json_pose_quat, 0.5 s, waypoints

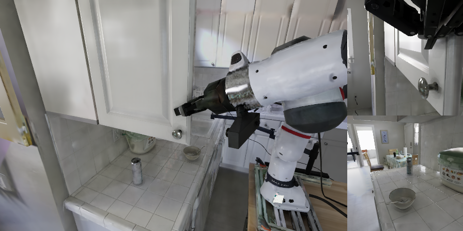R 402 438 788, 83 -30 -47, -35 -94 -1, 0. Camera 258 868 956, 32 -87 -37, -94 -35 0
{"arm": {"position": [0.402, 0.438, 0.788], "rotation": [0.088, 0.842, -0.154, 0.509], "gripper": 0.000}}

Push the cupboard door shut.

{"arm": {"position": [0.402, 0.438, 0.791], "rotation": [0.087, 0.842, -0.156, 0.509]}}
